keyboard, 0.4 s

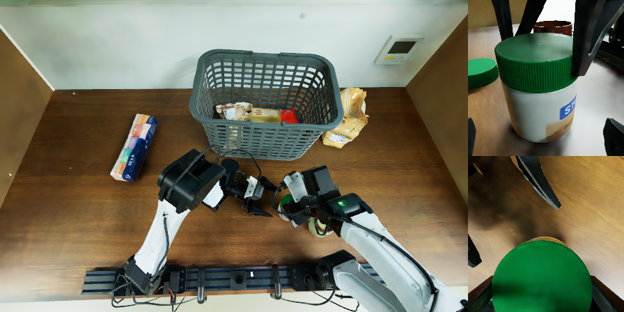R 195 722 218, -21 92 33, 84 0 54, 67. L 143 761 242, 93 7 -36, -36 -2 -93, 88. Camera 802, 1 88 48, 100 -2 0

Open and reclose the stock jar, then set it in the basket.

R> x17 L> d24 r1 s4 e2 l1
